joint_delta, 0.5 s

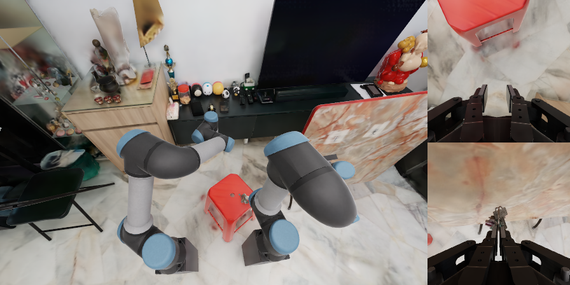R joints -256 -92 143 -164 -72 -73, 302 -605 302, 39 -29 -88, -6 -96 29, 3. L joints -216 -59 96 -126 -90 135, 590 -10 247, 0 0 -100, -16 99 0, 27. Camera -91 23 1173, 62 -4 -79, -9 -100 -3

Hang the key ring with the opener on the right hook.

R444664290401570508498 L471492535471500489501
